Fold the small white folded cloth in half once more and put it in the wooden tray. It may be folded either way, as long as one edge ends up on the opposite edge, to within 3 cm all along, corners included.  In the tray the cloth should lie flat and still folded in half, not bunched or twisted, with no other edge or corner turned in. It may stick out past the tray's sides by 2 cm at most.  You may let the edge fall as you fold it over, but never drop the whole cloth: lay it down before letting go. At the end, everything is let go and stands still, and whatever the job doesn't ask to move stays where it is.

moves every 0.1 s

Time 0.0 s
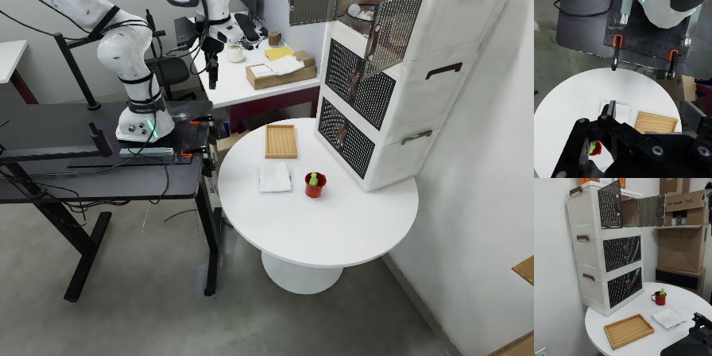C547 R454622470483598510476486596087e353522480

R507513497501501500495
R514526493503502499495
R521537490504503499500
R517532492504502500500
R519534492505502500495
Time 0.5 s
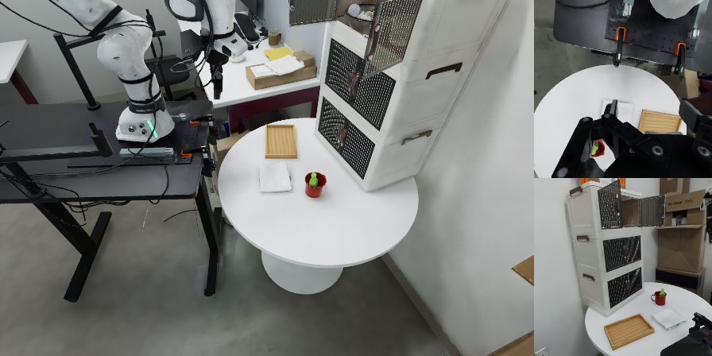C547 R458631467484598512479485597082e360519479

R522535493506502499495
R526539492507502498500
R521531493506502499500
R522532492505502500500
R525533491505502499500
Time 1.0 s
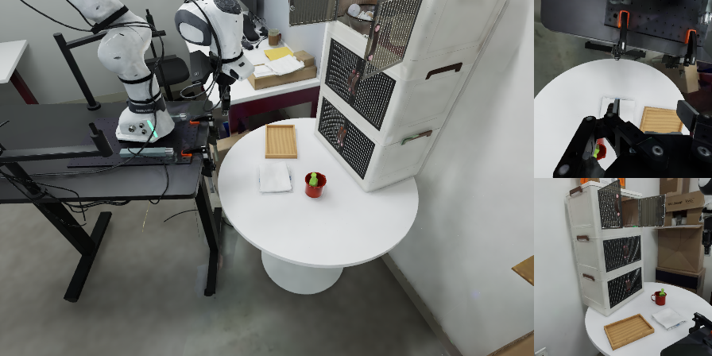C547 R464644465486597518482479596077e376516477

R529536490506502498500
R524529491504502499500
R525532489504502500491
R528534488504502499491
R531538487505502498493
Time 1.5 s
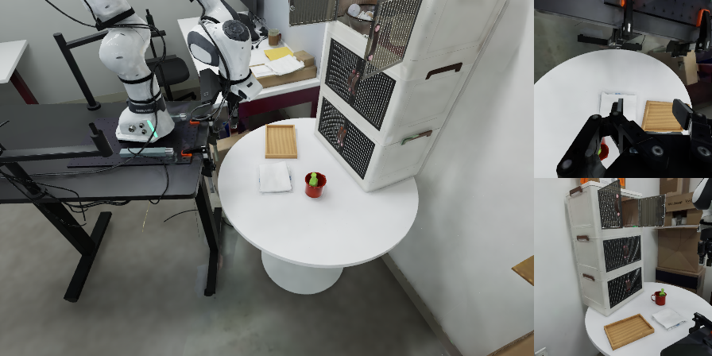C547 R471655463488596525486474595068e393515476

R525531487503501499500
R525534486503501500496
R527536486503501499500
R530540485504502498495
R525533486503501499500
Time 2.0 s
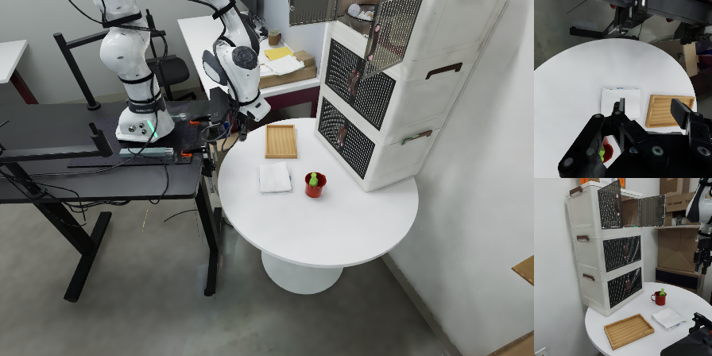C547 R478667460490595531488468594064e413519477

R525535485503501499495
R527537485503502498495
R530541485504502498500
R525533487503501498500
R526536486503501498495
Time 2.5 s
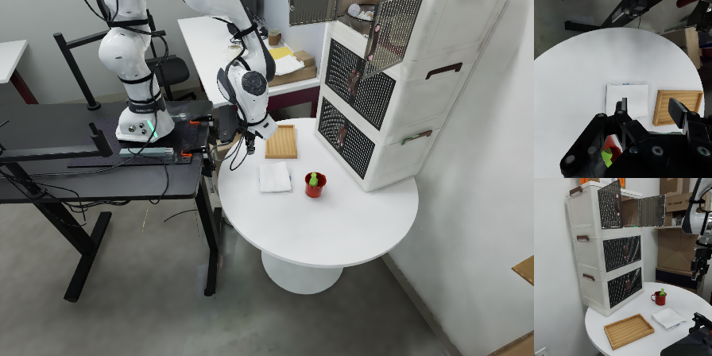C547 R484680456491593534491465593058e431527477

R528538487504502498495
R531541486505503497500
R525533488504502498500
R525535488505502498500
R527536490506502497500
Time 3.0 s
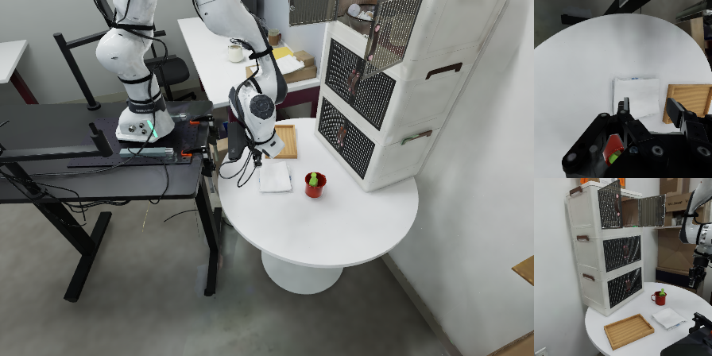C547 R491693452493592537493462592054e444537473

R531539490507503497500
R526531492506502497500
R527534491506502497491
R528536492507502497491
R531539492507503497493
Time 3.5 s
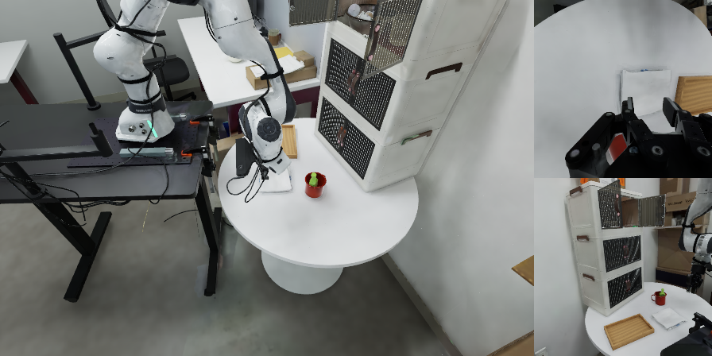C547 R498705449495591542496458591045e453549468

R526531493506502497500
R527534496506502497500
R528536500506502497500
R530538502506502497500
R526531502505501497500
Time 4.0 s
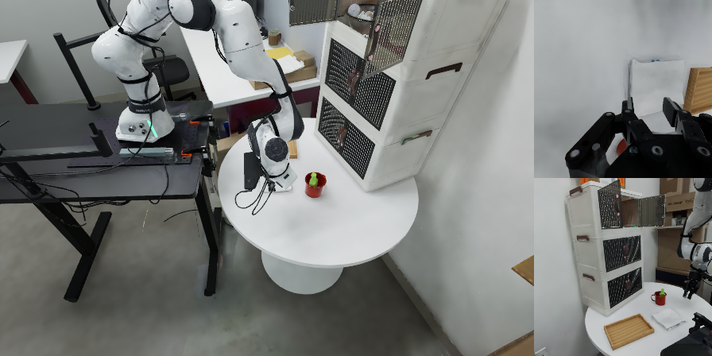C547 R505718448496589546497454589045e459562463

R524528503505501497500
R522524504505501498500
R521520504504501498500
R519517503504501498500
R517514503504502498500
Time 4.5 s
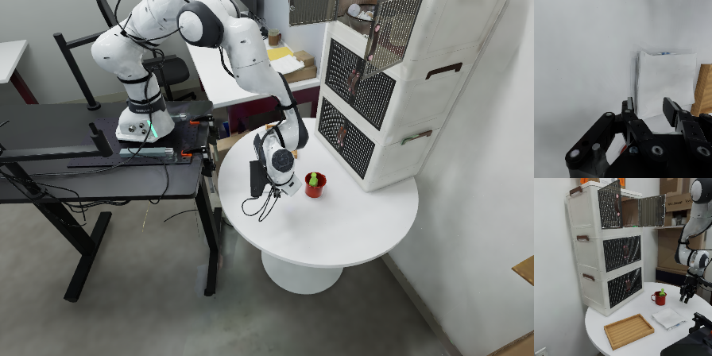C547 R509727449496588547496453588045e462571462

R516511503504502498500
R515509503504502498500
R514508502503502498500
R513508503503503498500
R513507503503503499500
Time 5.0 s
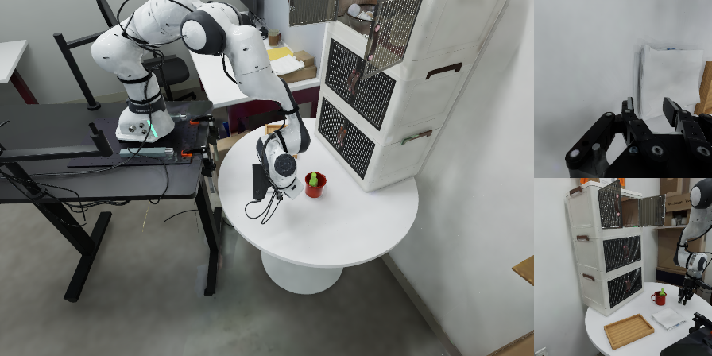C547 R511731450496588548496452587045e463576461

R512505502503503499500
R511503501503503499500
R509500501503502499500
R508499501503502499500
R508498501503502499500
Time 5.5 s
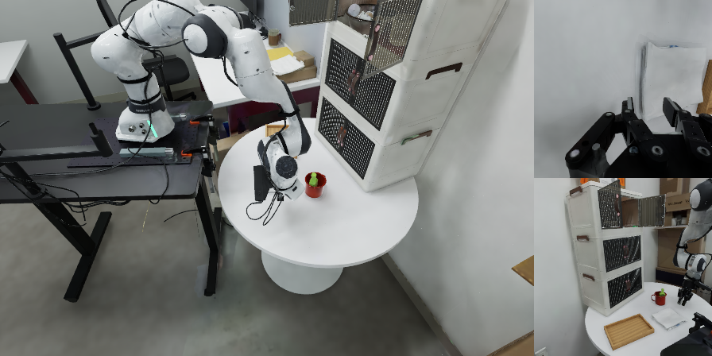C547 R512732451496587549496451587045e464578461

R507498501503503499500
R506498500502502499500
R504499500
R502500501
hold
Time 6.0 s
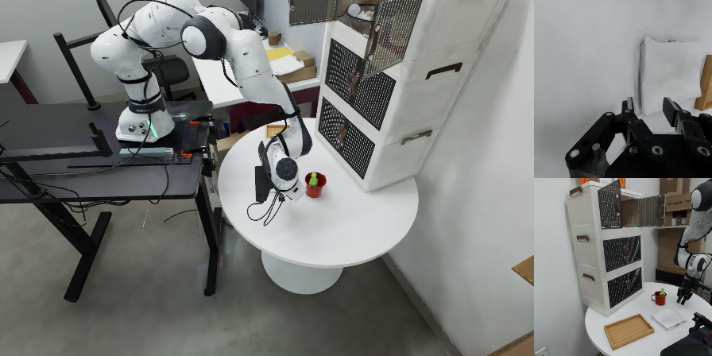C547 R514732450498586551497449586045e464578460

hold
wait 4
R499502501
R498504503
R498505503
R497507504499501500500
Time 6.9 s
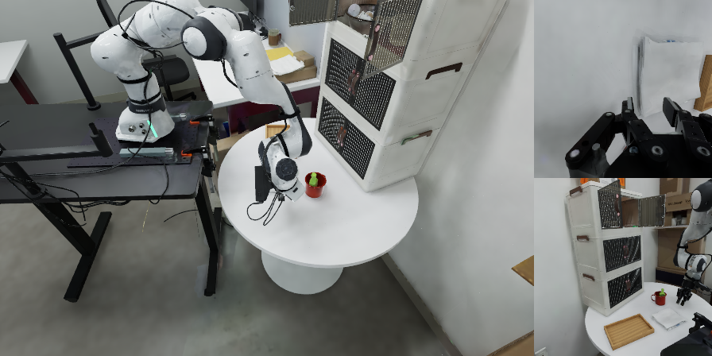C547 R514733452498586551497449586045e464579460

R497508505
R498508504
R497509504
R497510503
R498509502
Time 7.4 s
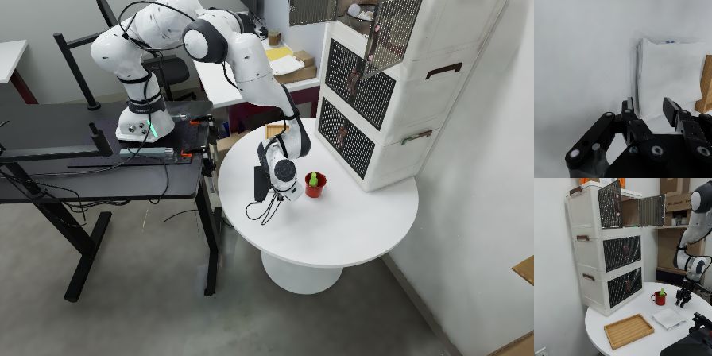C547 R513735454498585552499448585045e464580460

R498509502
R498509503
R498509502
R498509503
R498510503498500499500
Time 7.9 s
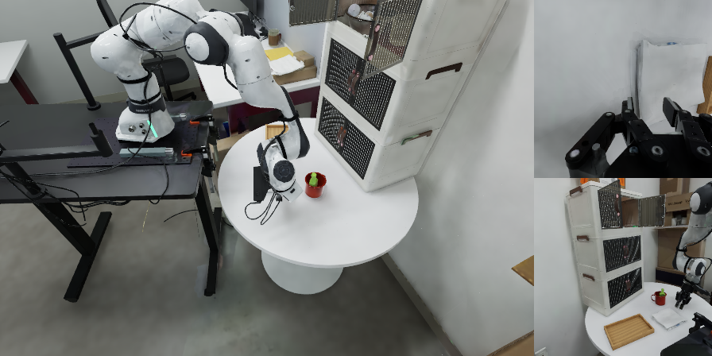C547 R512737456498585552500448585045e464582460

R498509502
R498510502
R498510502
R499508501498499498500
R500509501498499498500
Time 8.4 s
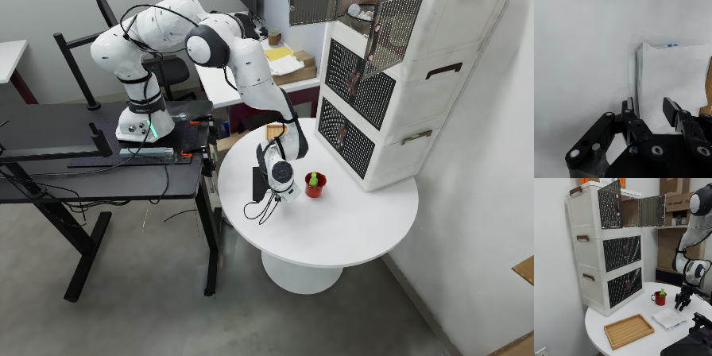C547 R511740457498585552501448585045e465583460

R500509501498499498500
R501510501498498498500
R501510501498498498500
R501510501498498498500
R501511501498498498500
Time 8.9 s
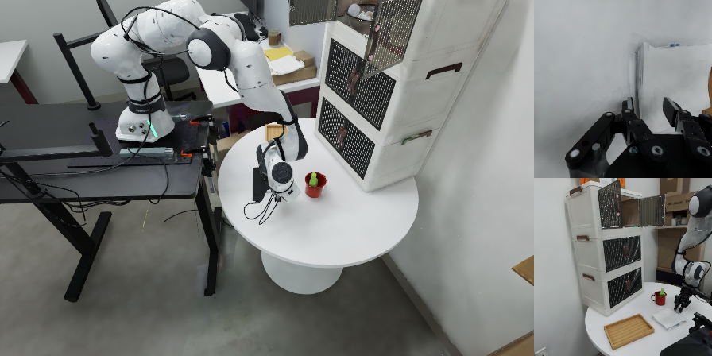C547 R511742459498585552501448585045e465585460

R501511501498498498500
R501511501498498498500
R501511501497499498500
R501511502497499498500
R501511502498498498500
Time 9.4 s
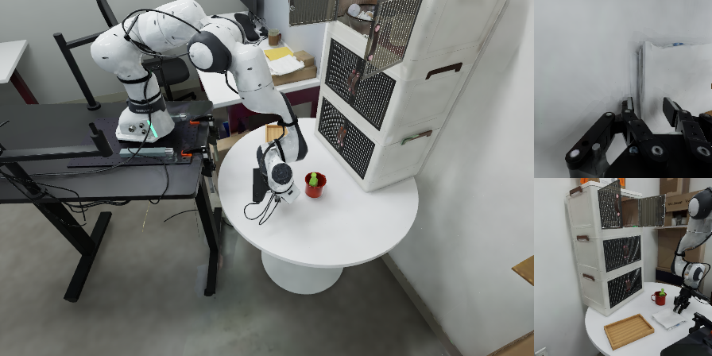C547 R511744460499585552501448585045e465587460

R500500500500500500500
hold
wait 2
R500498500500500500490
R500495500500500500490
R500495500500500500460
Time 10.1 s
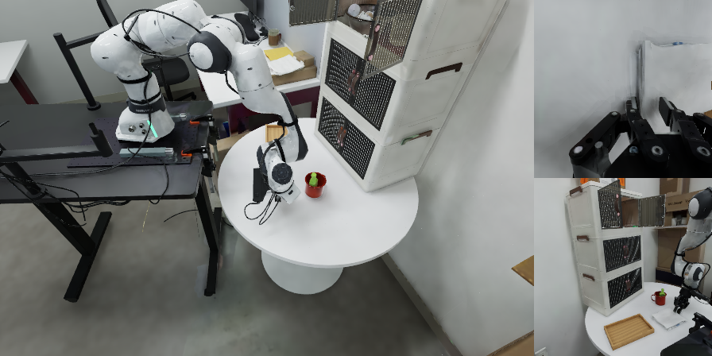C547 R511744460499585552501448585034e465587460

R500495500500500500465
R500495500500500500467
R499495500500500500476
R499495500500500500485
R499495500500500500491
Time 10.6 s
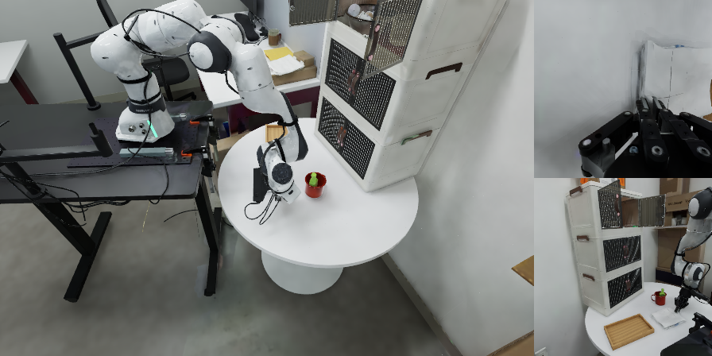C547 R512744460499585552501448585010e465586460

R499496500500500500491
R498497500500500500491
R497498501
R496498501
R497499501
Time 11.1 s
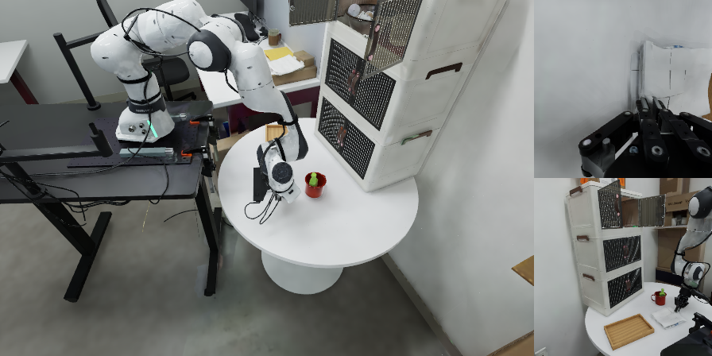C547 R512743460499585552501448585009e465586461

R498499500
hold
hold
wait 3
R500481508492499499491
R500461516484498498491
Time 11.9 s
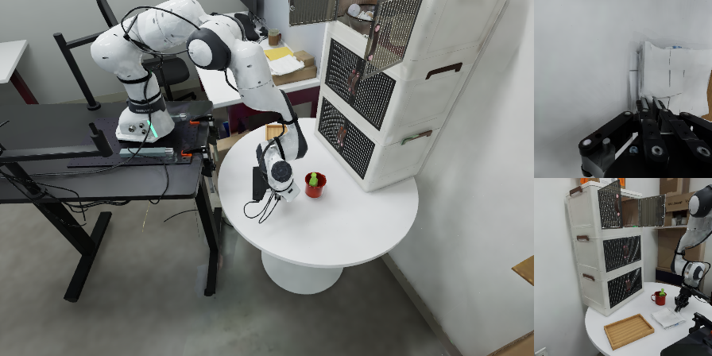C547 R511741460499587550501450587009e465582463

R500447526477497498491
R498437537473498499491
R493437542473502501491
R487441541473506502491
R482450536476511502491
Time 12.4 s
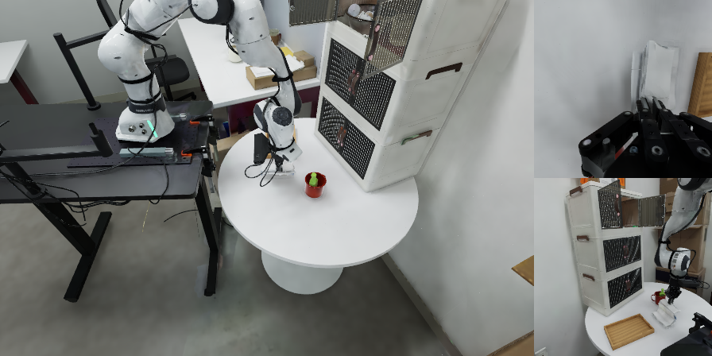C547 R512722474500598522502478597009e462561485

R479457532478515502491
R476469527482519503491
R474478524485522503491
R473486521489524502491
R474492520491525502491
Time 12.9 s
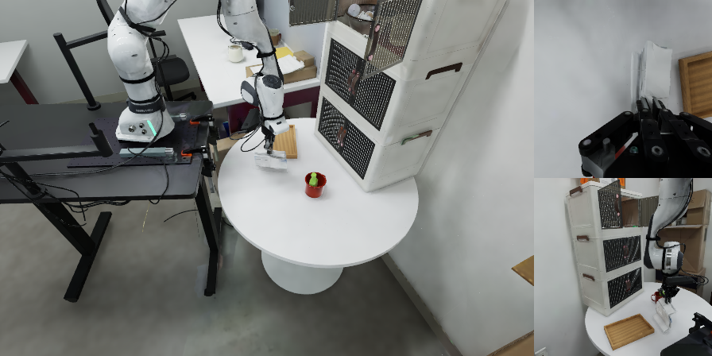C547 R502713487498600504528497596009e453551506

R474494520492526501491
R476495521492526501491
R477495523493526501491
R477495525493526500491
R479495526493527500491
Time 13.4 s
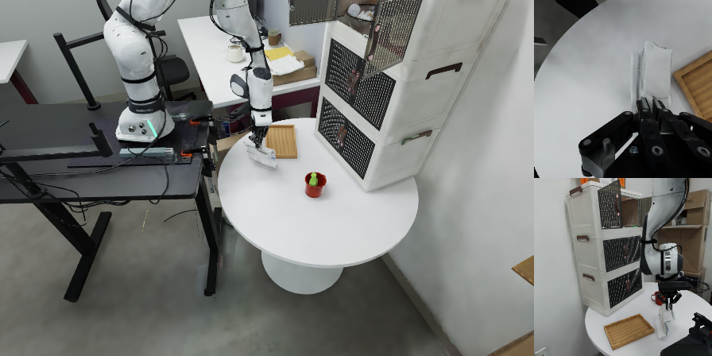C547 R489713496493600498558506581009e447549518

R479495526493527500491
R484495528494527500491
R488495531495526500491
R493495534497527500491
R496495536499527500491
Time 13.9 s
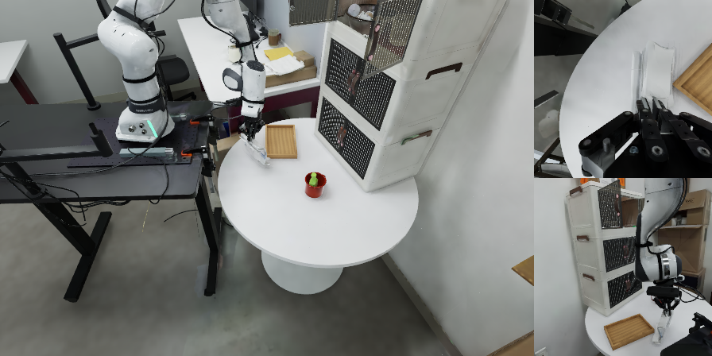C547 R481713507490599493582512556009e439549528

R498496537499527500491
R499496538500527500491
R500497540500527500491
R502497542500527500491
R506499547500524500491
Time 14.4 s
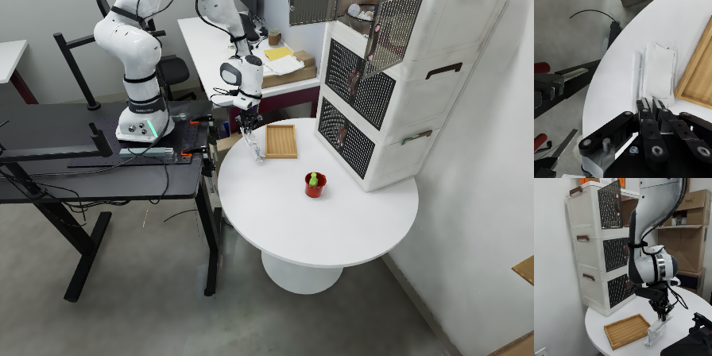C547 R476712519487599496596514524009e433548534

R509500550500521500492
R512501545500516499491
R513502540500511499492
R514504534500508499492
R515505529499506500492
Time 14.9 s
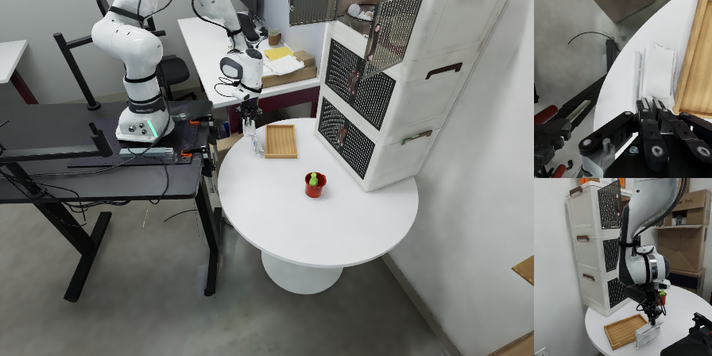C547 R476711533486599500599514506009e428548538

R515506525499504500492
R514507521499503499492
R513508517
R512508515498501500492
R512508516498501500492
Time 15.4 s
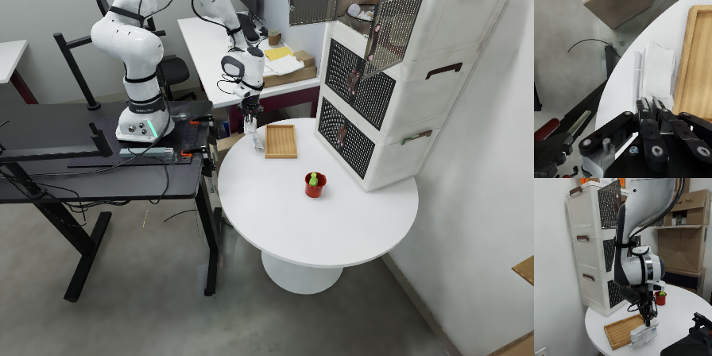C547 R477712539486599501599514501009e427549540

R512507516
R512507516498501500491
R511506513
R511506509
R511505506
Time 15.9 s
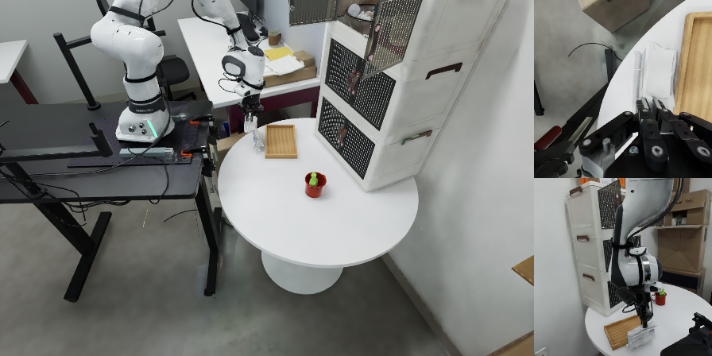C547 R477712542486599502599514498009e426550541

R511505505
R511505505
R510505506
R509505505
R506504503
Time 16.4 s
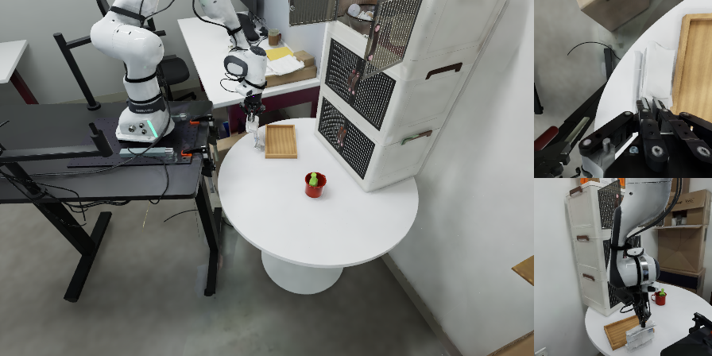C547 R479713543486599500599514499009e426552543

R503503501
hold
hold
hold
R499498500
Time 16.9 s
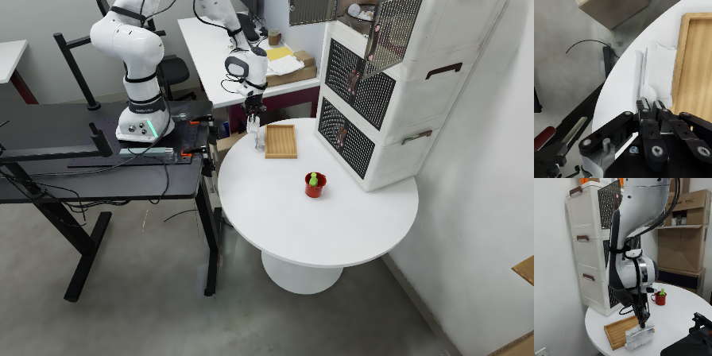C547 R480714543486599499599514500009e426553544

R499498501
R499498501
R499498501
R499498501
R499498501
R499498501
R499498501
R499498501
R499498501
R499498500
hold
R498499499
R498500498
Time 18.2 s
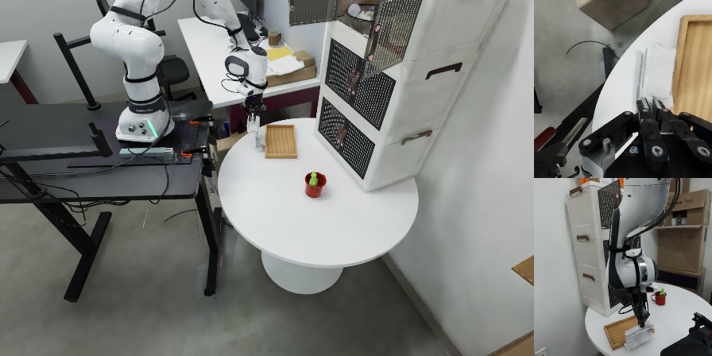C547 R480713544486599499599514500009e426553543

R498500498
R498500498
hold
hold
hold
hold
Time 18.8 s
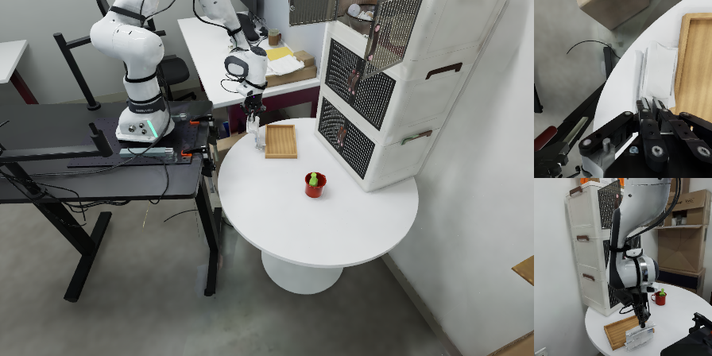C547 R480713543486599499599514499009e426553543

hold
hold
hold
hold
hold
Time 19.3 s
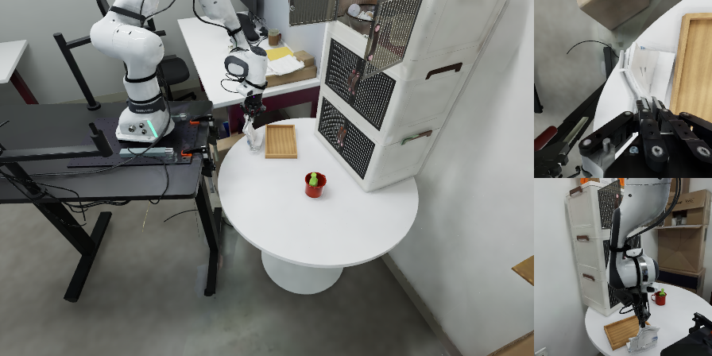C547 R480713543486599499599514499009e426553543

hold
R515504505
R529507509
R534509510
R542511509500501498491
R547512506
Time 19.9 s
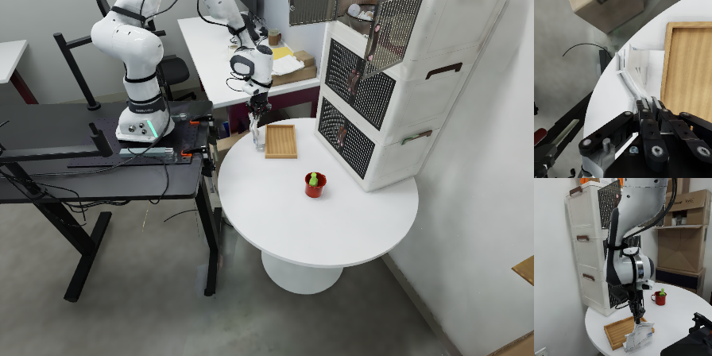C547 R488713546488599501599512501009e429554542

R542513503498501498491
R545511502498501497491
R548510501497500496491
R543509501497500496491
R546510501498500494491
